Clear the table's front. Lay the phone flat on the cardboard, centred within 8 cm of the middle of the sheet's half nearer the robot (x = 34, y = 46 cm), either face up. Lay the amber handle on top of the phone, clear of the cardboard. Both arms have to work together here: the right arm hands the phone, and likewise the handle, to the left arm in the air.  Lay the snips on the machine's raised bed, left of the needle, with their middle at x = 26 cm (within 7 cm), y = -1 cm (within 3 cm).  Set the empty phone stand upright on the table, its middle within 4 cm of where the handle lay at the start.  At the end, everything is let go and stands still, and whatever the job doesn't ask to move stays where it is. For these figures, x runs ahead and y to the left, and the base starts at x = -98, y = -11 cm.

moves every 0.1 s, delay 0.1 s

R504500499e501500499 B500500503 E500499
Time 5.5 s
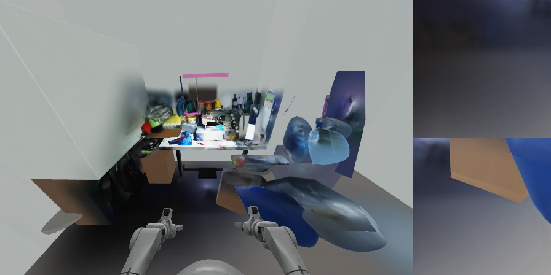C529 R562714352501587549600501496119e555608232 L446714347498587549600500504119e440608230 E500530

R517498497500503500500e506501497
R537495494501507500500e512501493
R555491490501511501500e518501489
R569484487502513501500e524500486
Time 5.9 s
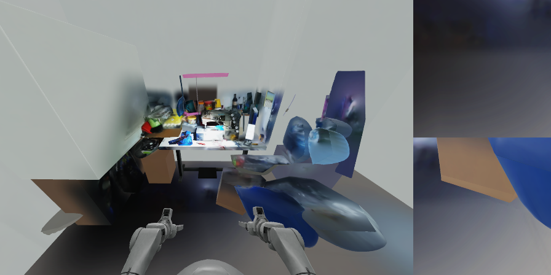C529 R571712352503587550599502490119e558608231 L446714347498587549600500504119e440608230 E500530

R580476485503513500500e529499483
R587467484504513499500e533497480
R590455485506513498500e536494479
R590443487507512497500e538491477
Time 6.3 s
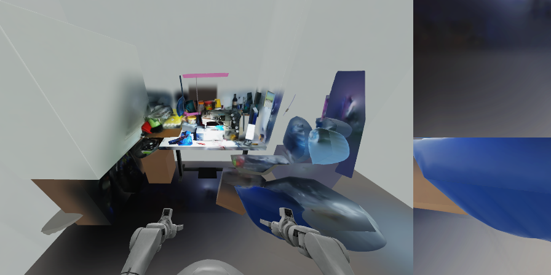C529 R604701348512584553595505470119e570607225 L446713347498587549600500504119e440608230 E500530

R585432488508510496500e540488478
R576421492509507495500e541485478
R563414495509505495500e541482479
R548410499509502494500e540479481
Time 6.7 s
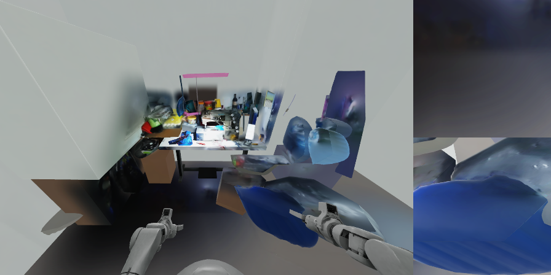C529 R638671345524575561590506458119e585602217 L446713347498587549600500504119e440608230 E500530

R533410502508499494500e538477483
R518414504508496494500e535476485
R506420505507495494500e531476487
R495430506505494495500e528477490
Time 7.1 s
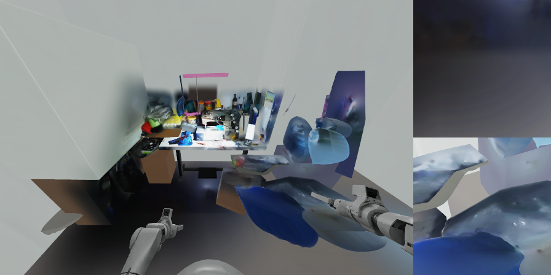C529 R651634347528564571591506459119e600594211 L446713347498587549600500504119e440608230 E500530

R489441505504494495500e524479493
R486454504503494496500e518483494
R487468503502495497500e513487496
R491482501500497498500e508492498
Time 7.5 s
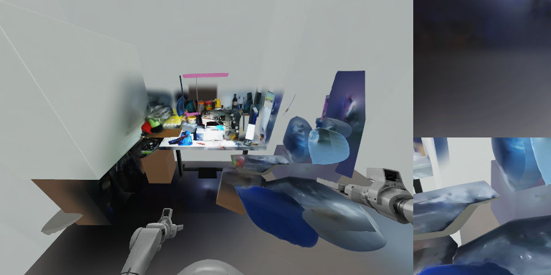C529 R647611349526558577594503466119e608587208 L446713347498587549600500504119e440608230 E500530

R495494500e504496499
R498499500
hold
hold
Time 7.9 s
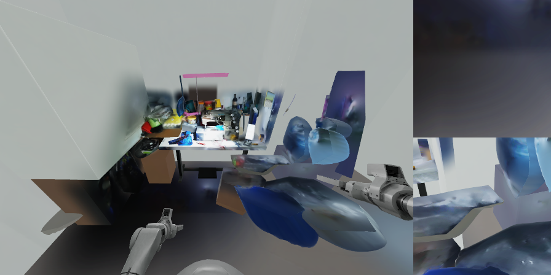C529 R646607349526558578595502468119e610585208 L446713347498587549600500504119e440608230 E500530

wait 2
L501497505501501500500e498500502
L503487519504503499500e492499506
L508471539508507498500e483498512
L513453557513511498500e474496519
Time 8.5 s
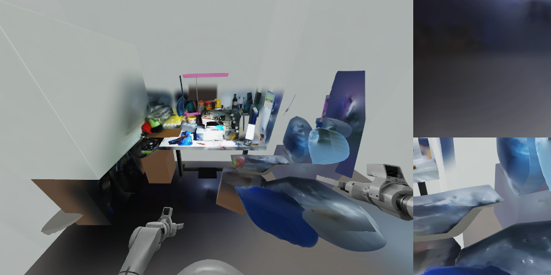C529 R646608349525558577595502468119e610585208 L447711351500586551600499501119e437607231 E500530

L519438567515515498500e466492524
L526427568517519498500e460488529
L534417565518522498500e456482532
L541413552517525499500e453476534
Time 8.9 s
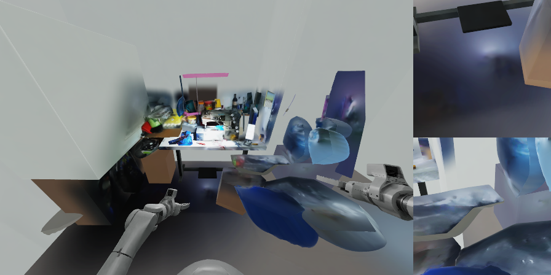C529 R646608349525558577595502468119e610585208 L458686375517573566598497478119e424603240 E500530

L547412537515528500500e452469536
L550418519513530501500e452461535
L548427500510530502500e453454533
L542438482507530503500e456448529
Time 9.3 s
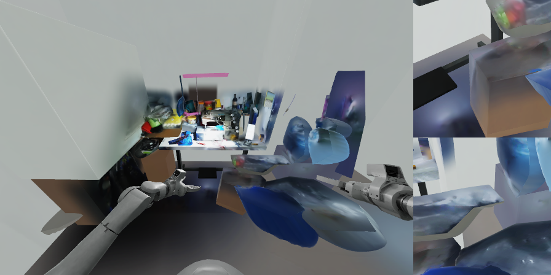C529 R646608349525558577595502468119e610585208 L480654385545561565581502442119e406591252 E500530

L534450467504529504500e460444524
L524463455501527505500e465442519
L513473448498525506500e470441514
L503480445496522506500e476441509
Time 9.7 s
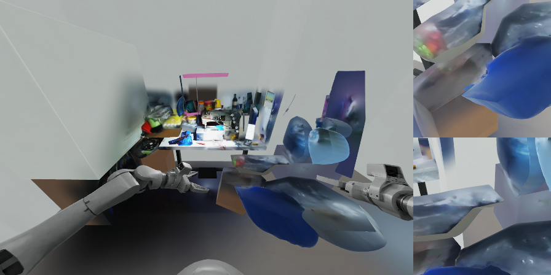C529 R646608349525558577595502468119e610585208 L495637368566561544551506414119e391570261 E500530

L494485447495518506500e481444505
L489489450495515506500e485449501
L487491456494512505500e490456498
L487492464495509503500e493464497
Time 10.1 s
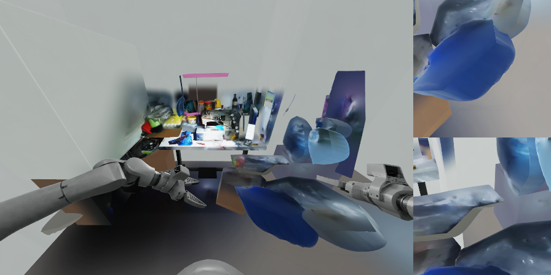C529 R646608349525558577595502468119e610585208 L495632346570569521528501404119e384550263 E500530

L489494475496506502500e496473497
L493497485497503502500e498484498
L497496496e499493499
L499498499
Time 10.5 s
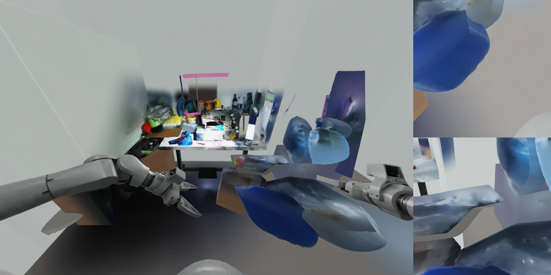C529 R646608349525558577595502468119e610585208 L492631337569572512521496402119e382541262 E500530

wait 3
B504502499
B509503499
B514505499
B518506499
B520507499
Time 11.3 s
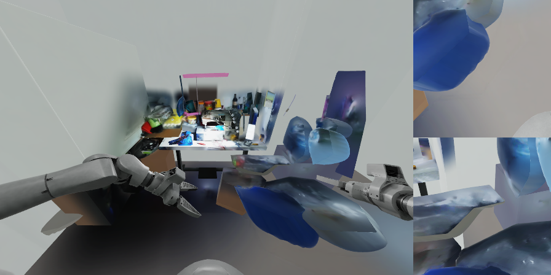C529 R645608350525558577595502468119e610585208 L492631337569572512521496402119e382540263 E500530

B521507499
B521507500
B522507500
B522507499
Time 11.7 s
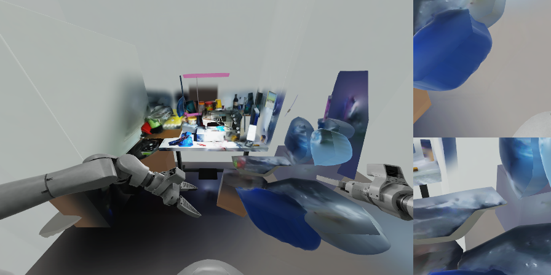C530 R646608347526558577594502467119e609585206 L492631336569572511520496402119e381540263 E500530

B522508499
B522508499
B522508499
B521508499
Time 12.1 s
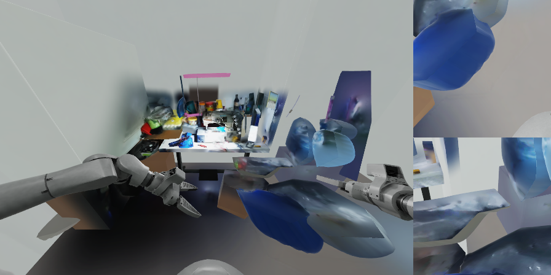C529 R646608348526558577594502467119e609585207 L493631337569572511520496402119e382541264 E500530

B521508499
B521507499
B521507499
B522507499
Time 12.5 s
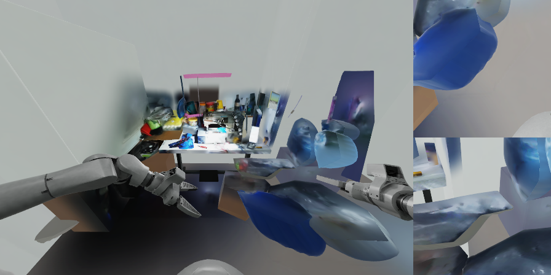C529 R647610343527558577594502466119e609587202 L493633333569572510519496402119e382543261 E500530

B522507499
B522508498
B522508498
B522508499
